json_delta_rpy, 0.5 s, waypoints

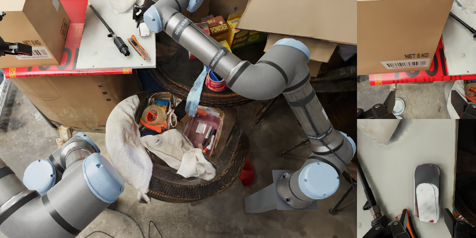R 631 150 282, -2 38 -92, 8 -92 -38, 62. L 373 538 438, 48 0 -88, -1 -100 -1, 88. Camera -170 -14 1137, 40 2 -92, 1 -100 -1

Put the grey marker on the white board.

{"right": {"position": {"x": 0.4, "y": -1.4, "z": 20.9}, "rotation": {"roll": 0.2, "pitch": -0.1, "yaw": 0.0}, "grip": 0.29}}
